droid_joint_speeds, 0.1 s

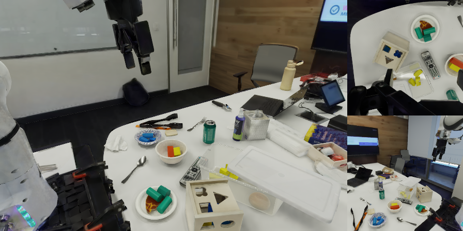R joints -4 -51 -4 -154 -7 110 -7, 313 -62 523, 12 -7 -99, -2 100 -7, 88. Camera 137 -514 651, 46 76 -45, 86 -51 0

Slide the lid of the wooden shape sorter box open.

[-0.03, 0.12, -0.06, -0.06, -0.04, 0.19, -0.04, 0.46]
